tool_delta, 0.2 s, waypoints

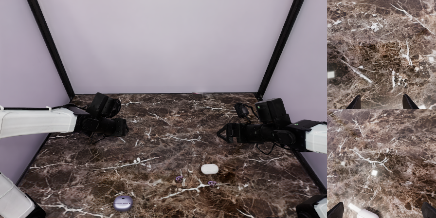R 244 519 470, -49 66 57, 87 38 30, 95. L -182 554 527, 26 78 57, 96 -22 -15, 51. Camera 651, -1 64 77, 100 1 0

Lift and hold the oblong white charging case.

R473479505489478509500 L498512474498478514493
